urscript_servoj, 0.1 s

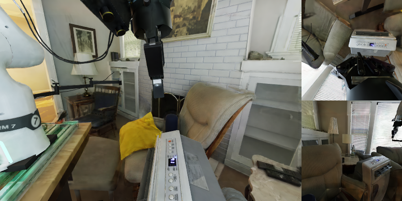R joints -14 -18 -7 -144 -15 135 4, 429 -192 546, 8 -18 -98, 26 95 -15, 0. Camera 371 -434 600, 16 95 -28, 99 -17 1
servoj([-0.2485, -0.3057, -0.1187, -2.5104, -0.2532, 2.3576, 0.0750])
rq_move(255)

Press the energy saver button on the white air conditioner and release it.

servoj([-0.2491, -0.2234, -0.1418, -2.5762, -0.2311, 2.5306, 0.0825])
